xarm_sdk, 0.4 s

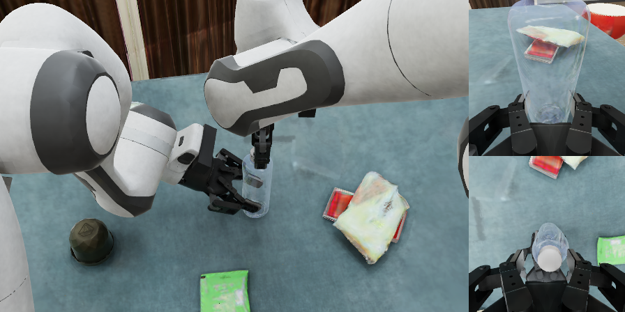R 452 -99 187, 0 -1 -100, -98 17 0, 56. L 445 -89 55, -23 -83 -50, -97 26 2, 49. Camera -99 39 887, 61 -10 -79, -16 -99 0
right.set_servo_cartesian([452.4, -98.5, 187.1, -179.9, -0.4, -100.0])
right.set_gripper_position(560)
left.set_servo_cartesian([445.0, -88.5, 54.9, 177.9, -60.0, -103.2])
left.set_gripper_position(486)

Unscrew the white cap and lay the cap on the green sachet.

right.set_servo_cartesian([449.3, -96.9, 186.9, -179.8, 0.2, -99.8])
left.set_servo_cartesian([444.9, -88.5, 54.8, 177.8, -60.0, -103.1])
left.set_gripper_position(297)
